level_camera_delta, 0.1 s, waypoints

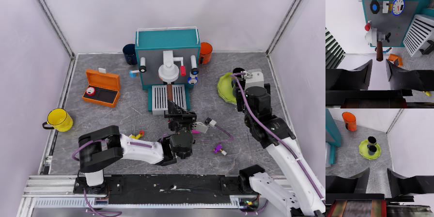R 320 695 435, 27 40 88, 93 -35 -12, 57. L 17 720 417, -2 0 100, 1 100 0, 42. Camera 952, -2 87 49, 100 2 0

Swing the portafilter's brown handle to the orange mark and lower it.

R501501500500500500501 L502500518499500500493
